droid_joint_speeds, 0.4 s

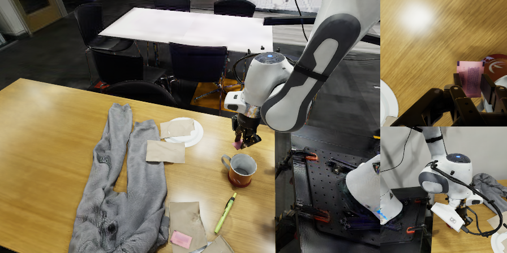R joints -13 19 -2 -154 5 175 -62, 389 -111 113, 2 -2 -100, -66 75 -3, 32. Camera 453 402 696, 17 -67 -72, -97 -25 1

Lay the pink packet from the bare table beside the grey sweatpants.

[0.26, 0.06, -0.03, 0.20, 0.03, -0.14, 0.43, 1.00]
